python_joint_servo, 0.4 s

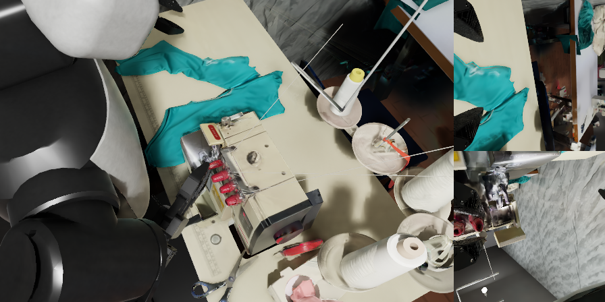R joints 49 -26 32 -119 90 10 -46, 212 -38 185, 86 42 30, -20 -25 95, 31. L joints 12 14 44 -131 -17 56 -80, 380 434 177, 75 -33 -57, -38 -93 4, 92. Camera 89 -356 834, 24 45 -86, 88 -48 0
right.servo_j([0.855, -0.454, 0.560, -2.084, 1.566, 0.183, -0.809])
right.gripper.move(0.031)
left.servo_j([0.203, 0.250, 0.776, -2.292, -0.293, 0.971, -1.395])
left.gripper.move(0.092)

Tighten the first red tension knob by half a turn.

right.servo_j([0.961, -0.503, 0.530, -2.223, 1.804, 0.301, -0.560])
right.gripper.move(0.032)
